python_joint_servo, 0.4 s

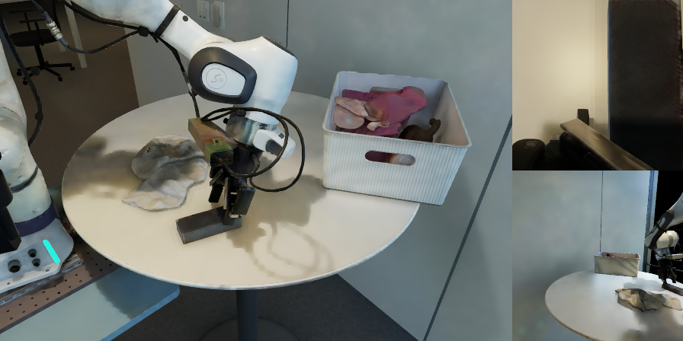R joints -16 3 -29 -125 -11 110 -24, 288 -347 34, -35 11 -93, 28 96 0, 78. Camera -57 -857 544, 54 63 -55, 76 -66 0
arm.servo_j([-0.278, 0.047, -0.508, -2.189, -0.184, 1.921, -0.417])
arm.gripper.move(0.078)

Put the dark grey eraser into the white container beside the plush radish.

arm.servo_j([-0.282, 0.040, -0.512, -2.244, -0.185, 1.995, -0.412])
